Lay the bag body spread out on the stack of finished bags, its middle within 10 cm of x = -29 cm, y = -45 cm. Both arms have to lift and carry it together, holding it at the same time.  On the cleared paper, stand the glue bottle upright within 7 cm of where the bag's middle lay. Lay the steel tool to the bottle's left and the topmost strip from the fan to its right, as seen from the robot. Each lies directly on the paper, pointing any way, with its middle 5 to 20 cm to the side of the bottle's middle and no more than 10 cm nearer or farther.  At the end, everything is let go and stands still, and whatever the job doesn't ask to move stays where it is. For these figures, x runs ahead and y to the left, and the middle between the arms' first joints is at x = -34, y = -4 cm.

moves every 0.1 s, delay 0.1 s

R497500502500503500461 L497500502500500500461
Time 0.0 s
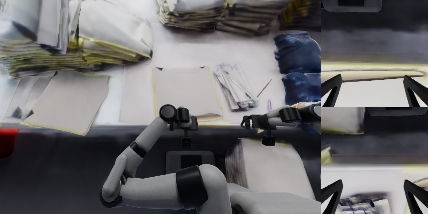C569 R620672289500600501400500501089e679615228 L527672286499600499400499498089e468614226

R494500503500506500460 L495500506500500500461
R487501506500513500475e498498505 L488502511500500500475
R481503508500518500495e497500508 L484502515501499500495e499483507
R473499515502524500500 L479502520e499481509
R468498519502530500500 L471500526
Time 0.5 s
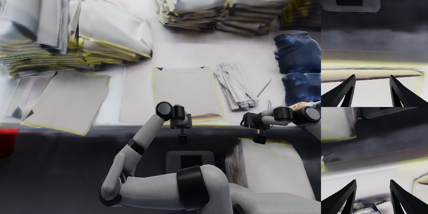C569 R615674291501600499403501524049e677616230 L522674289500600497400500498050e469612228

R464501515500531501500e481528515 L469501529
R464502515500531501500e482513522 L474502527501499498500
R467499519502532500500 L474503527e506498514
R468497523502533500500 L473502528e507496516
R466499520501532500500e473492539 L474500528
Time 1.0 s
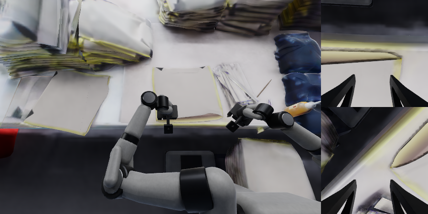C569 R598677299500600500433500574049e667626239 L506677301499600498400499496050e470611233

R466498521501532499500e469487544 L474501529
R468498524503529500500 L477506527502499499500
R468501523503527501500 L479508527
R474508515501521500500e467496528 L486510521e514508519
R479510510500515500500e472495522 L491512518e514508518
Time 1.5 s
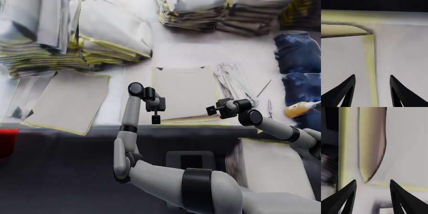C569 R584680308500600500482500598049e652625255 L491680313498600499400498494050e476615241

R487507511501509501500 L496509513
R492508506500504500500 L501510509
R496505501 L503506503
R498501500e499495503 L503504500
Re501495502 L502500501
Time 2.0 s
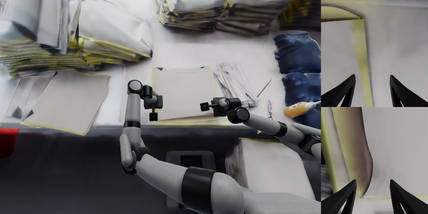C569 R579684311500600500494500600049e645625261 L489684317499600500400499495050e480619246

hold
hold
hold
hold
hold
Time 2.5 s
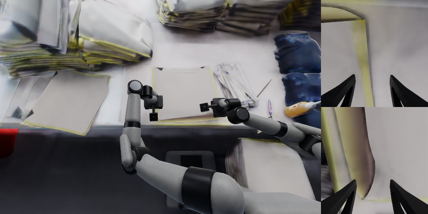C569 R579684311500600499494501600049e645624261 L490684317499600500400499495050e480619246

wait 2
R501501499 L501501499
R503502499 L503501498
R503502498 L504501498
R504502497e506489501 L503501498
R504502496e506486502 L503502497e496491498
R503499498 L503502498e496489499
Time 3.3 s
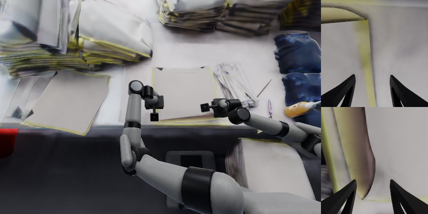C569 R580685310500600499494501600049e646622261 L491685317500600500400500496050e480619246

R504499501 L500499499
R503500499 L500497502
R504501498e505491500 L502499500
R503501497e505489501 L504501499
R504500497 L504501498e497490499
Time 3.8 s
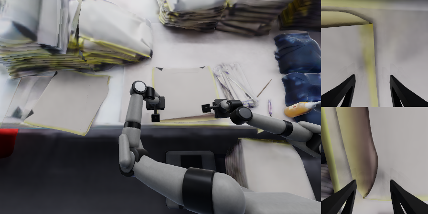C569 R581686309500600499494501600049e647619261 L492685316499600500400499496050e479616245

R504500499 L503501498e497488500
R503501498 L500499500
R501500496 L500496502
R502501496500500501500 L502499499
R503502496 L503501498
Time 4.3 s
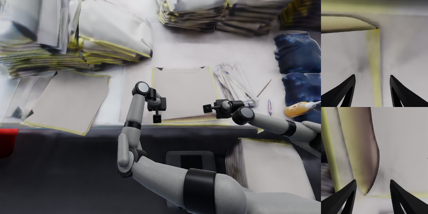C569 R584686309501600500495500600049e649617261 L494686315500600500400500496050e478613244

R504503495e504495499 L504502498e499491500
R501502495e503494500 L503501498e499490501
R501501498 L499500501
R500502501 L496500504
R500504500 L499503502
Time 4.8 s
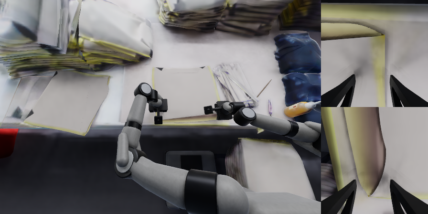C569 R584687307500600499495501600049e650616261 L496687314500600499400500496050e477612244

R499505499 L500503501
R499505499 L501504500
R500506499 L501504501e501495502
R500506500 L501505501e501494503
R500507500 L499504501
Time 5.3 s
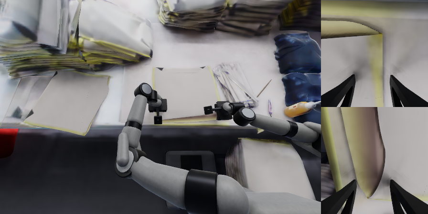C569 R585688307500600500496500600049e650617260 L495688314500600500400500496050e477611244

R499507499 L499505500
R500500500 L500500500500500500500
R500500500 L500500500
hold
R499501498
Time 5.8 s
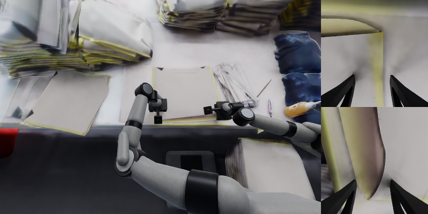C569 R585689308500600500496500600049e650618260 L495689315500600500400500496050e477611245

R499502499500500500460 L500502500500500500460
R498504499500500500460 L500504500500500500460
R499504498499500500465 L497504499500499501464
R501505497499500500484 L499506497499499501484
R501504497499500500492 L502505496499500500492
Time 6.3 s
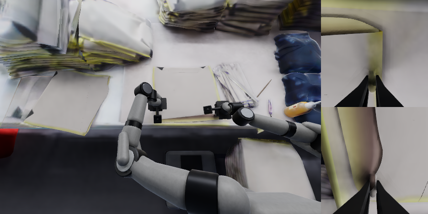C569 R584689308500600501496499600008e649618261 L495688316500600501400500496009e478611245

R500504497499500500492 L503504496499501500492
R500504497499499500492 L502504496499500500492
R500504497 L502504496
R500503497 L502503496
R500502497 L501503497
R500502498 L501502497
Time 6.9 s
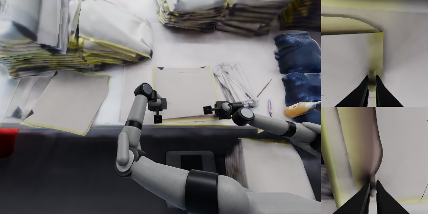C569 R584689308500600501496499600008e649617260 L495689316500600501400500495009e477610245

R500502498 L501502498
L501502498
L502502498
L501502498
R500495499 L501496497
R500490499 L501491496
R501475500500499500492 L502477494499500500492
R502463501500498500492 L501465495500499500492
R501444506502497501492 L500447497501498500492
R500433508503497501492 L498436498502497501492
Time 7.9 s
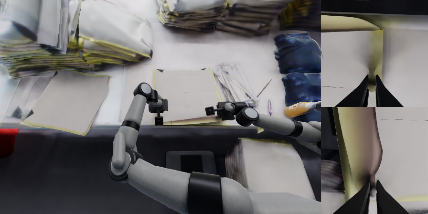C569 R586682305501600497493503600008e652612260 L497682311501600497400501493009e475603242

R502427507503497501492 L497429497503497501492
R505428503502498500492e508443498 L495427497503497502492
R506428500502498500492e507440494 L497426496503497503492
R506425503505497500492 L500426496503497502492
R508426502504497500492 L504427496504497502493
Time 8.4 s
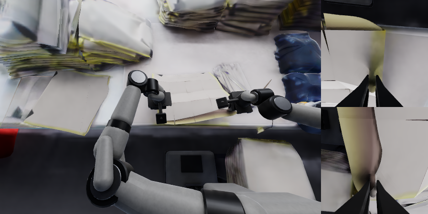C569 R587651305499600496489503599009e656589259 L499651305502600496401501490009e474581236

R511430497502498499492 L506428495504497501493
R517435494e509452473 L514432492503498501493
R523437492503498500492e512453465 L520435491503499501493
R533441492505499500492 L530442490503500501493
R539446489504500499492 L538446489504500501493
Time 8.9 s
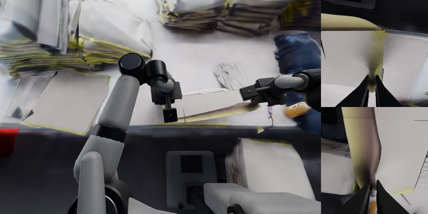C569 R595620302499600497485503599009e661569247 L506621299502600496401501486009e477565228

R546460480501502499492 L544457486503502501493e514474487
R548467475502503499492e514472435 L548465484503503501493e515476490
R551478469502505499492e509474425 L550472484504504501493
R552481469504506499492 L552479483504505500493
R551488464504507499492 L552490480502506500493
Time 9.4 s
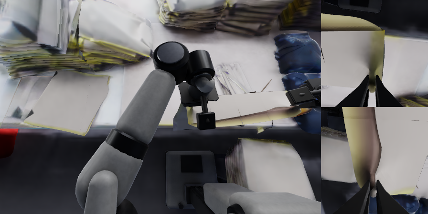C569 R618606289499600496488503599009e669558218 L528606291500600498401500489009e483555224

R551495460503508499492 L552497479502506500493
R552498459503508499492 L552498479502507500493e515486503
R551498459503507499492 L553498480503507500493e518484506
R552500464503507499492 L554499483503506501493
R554502468503507498492 L555502484503506500493
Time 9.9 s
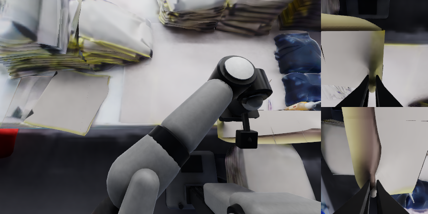C569 R643607269498600497498503600009e664556183 L554607280500600496400500499009e489551227

R556507475503506499492e481511463 L558507488503506500493
R557510480503505499492e485508475 L560511490503505500493
R560512488503503498492 L562515494503504500493
R561515492503502498492 L563518496503504500493
R559524492501503499492 L560522497502503500493
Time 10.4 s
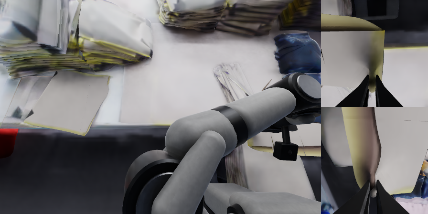C569 R671613258499600499505501600009e657558169 L583614274500600497400500506009e502549242

R556524494501503499492e502489515 L558526498501503500493
R549531496e505489520 L550533499501503500493
R543538496 L545539499502503500493
R532543489498502499492 L535543493500502500493
R525542487498502498492 L528544489499502500493
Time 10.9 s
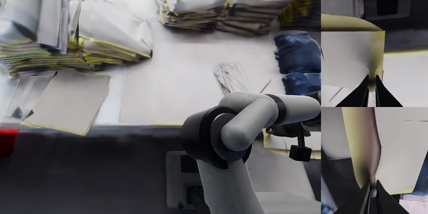C569 R695631254498600499508501600008e659555176 L608632273500600497400500509009e522555259

R517539478497501499492 L520542481498503500493e521526519
R515536469495502499492 L517539473496503500493e518527517
R512531458494502499492 L513536461493503500493
R510528452493502499492 L510534454493503500493
R510528449493502499492 L509533451493502500493
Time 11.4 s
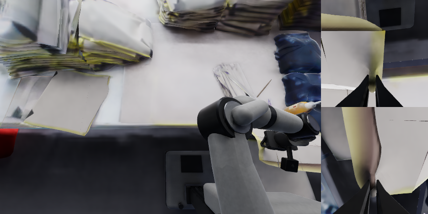C569 R702652238497599489511511599009e661556181 L615653260498599487401499512009e533567267

R509530450493501500492e500497509 L509535451493502500493
R509532453494500500492e505499515 L509537451494501500493
R509536453493500499492 L509539452494501500493e524536507
R508539456494500499492 L509540453495501500493e525540505
R509539461496499500492 L509542455496500500493
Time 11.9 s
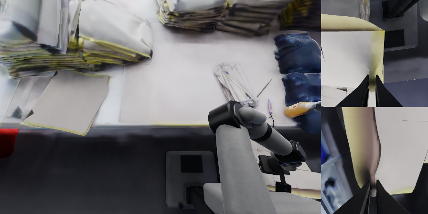C569 R704671210495597476513525596009e663557186 L618674234496596474401499513009e544581271

R511540463497499499492 L511542455497501499493
R511542461497499499492 L511542455498501499493
R510541464 L510540456498501499493
R510540467499499499492 L510539459
R506535474 L507531466e512544487
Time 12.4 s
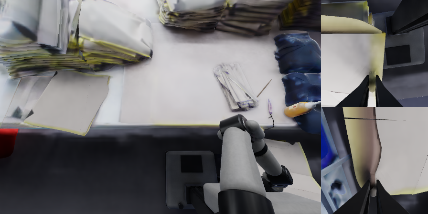C569 R707691187494595470513530594009e672567202 L621696211495595469401500514009e558601268

R505529476 L506523469e503544488
R503519485 L505514479
R502513491 L503509487
R502507501501500499532 L504503498500499499533e496512497
R503504505501500499532 L503501502500499499533e494508500
